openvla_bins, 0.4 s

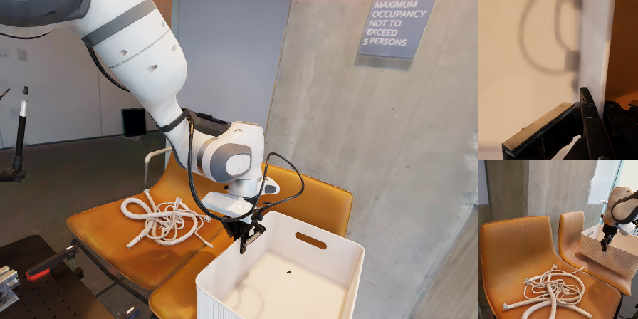R 6 246 650, -4 97 25, -84 -17 51, 5. Camera 562, 14 -93 -34

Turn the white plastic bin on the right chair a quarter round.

128 127 128 128 128 128 1
